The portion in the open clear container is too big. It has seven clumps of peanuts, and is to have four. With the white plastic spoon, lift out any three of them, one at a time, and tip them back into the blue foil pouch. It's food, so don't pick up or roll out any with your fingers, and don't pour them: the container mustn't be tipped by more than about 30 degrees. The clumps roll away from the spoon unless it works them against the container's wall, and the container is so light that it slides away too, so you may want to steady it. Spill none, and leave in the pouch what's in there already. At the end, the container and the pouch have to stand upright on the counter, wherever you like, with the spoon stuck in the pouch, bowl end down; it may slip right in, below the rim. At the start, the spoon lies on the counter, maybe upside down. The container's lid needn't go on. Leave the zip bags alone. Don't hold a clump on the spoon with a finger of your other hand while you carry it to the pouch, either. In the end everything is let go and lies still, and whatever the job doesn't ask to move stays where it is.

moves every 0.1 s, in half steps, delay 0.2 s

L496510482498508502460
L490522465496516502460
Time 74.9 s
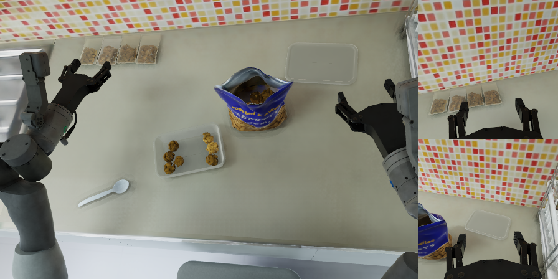C564 R540642330482527595598498519073e519672212 L406646366521525594598500478073e382672238

L477540438495526507465
L471552419493532509484
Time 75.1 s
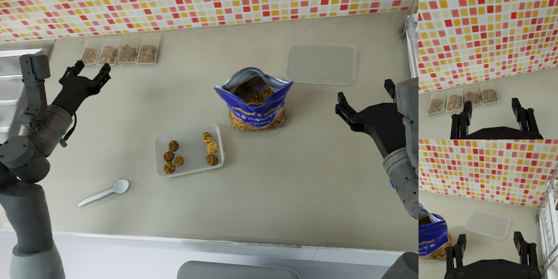C564 R540642330482527595598498519073e519672212 L406647364526526593596500473053e380672236

L464562409491536511494
L466562407491538509500
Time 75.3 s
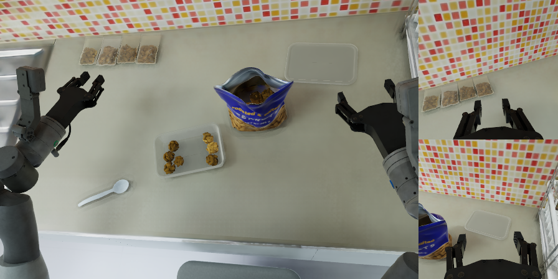C564 R540642330482527595598498519073e519672212 L404652355538529588592502460029e369670228

L463564405489538509500
L463568403489536511500
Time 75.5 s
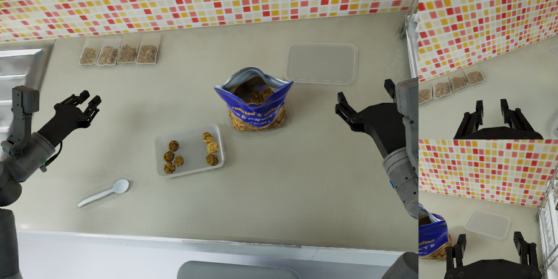C564 R540642330482527595598498519073e519672212 L402656348547531583586502450028e362668221

L463566405489538511500
L465566405489538509500
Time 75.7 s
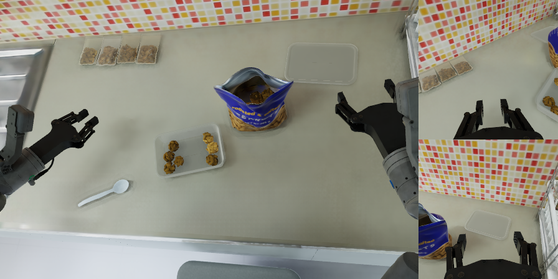C564 R540642330482527595598498519073e519672212 L400662338557535574578503438028e354663214

L464564407489538509500
L465566405489538509500
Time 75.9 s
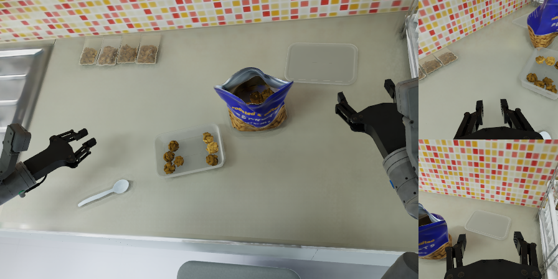C564 R540642330482527595598498519073e519672212 L397668328566539564568504427028e349657208

L468562409491536509500
L468558413491534509500e454438485
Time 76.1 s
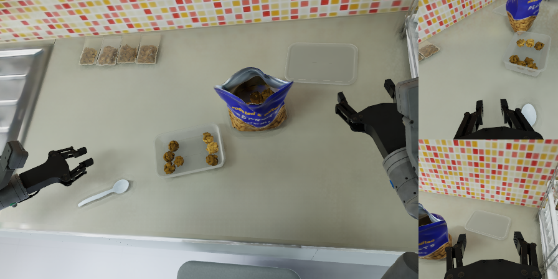C564 R540642330482527595598498519073e519672212 L394674319574543552557503418028e345653204

L475542438493526507500e453438495
L481532458493516507500
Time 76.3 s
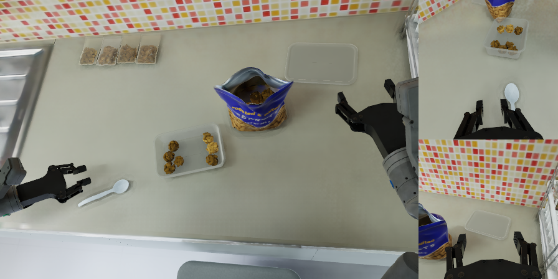C564 R540642330482527595598498519073e519672212 L392679309579546541545502411028e341648202

L493520473494510503500
L496514480496508502500e474462505
